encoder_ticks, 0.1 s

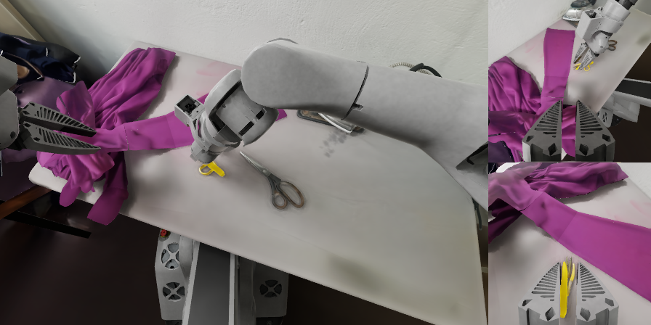R joints -5 -38 -81 -107 101 -59 -35, 340 36 23, 26 33 -91, 78 -63 -1, 40. L joints 40 86 23 -129 -41 61 -58, 294 243 169, 17 -38 -91, -91 -42 0, 35. Base. Camera 75 -72 552, 39 -2 -92, -2 -100 2
1991,1618,1122,831,3192,1373,1654,40,2498,3028,2310,584,1581,2746,1386,35,0,0,2048

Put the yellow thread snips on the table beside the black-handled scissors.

1992,1617,1121,830,3193,1377,1646,45,2498,3028,2310,584,1581,2746,1386,36,0,0,2048
